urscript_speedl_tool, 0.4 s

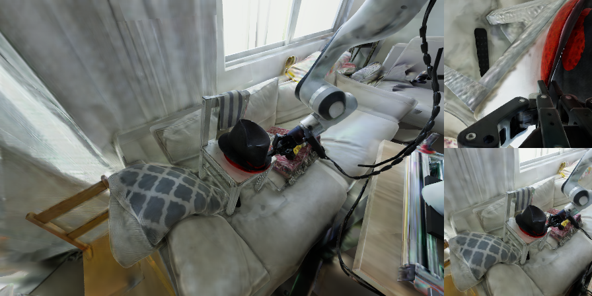R 187 494 470, -77 63 -13, -64 -77 6, 9. Camera 790, -4 68 73, 100 6 0

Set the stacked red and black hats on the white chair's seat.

speedl(in_tool([0.001, -0.005, 0.003, 0.00, 0.00, 0.00]), a=5)
rq_move(255)
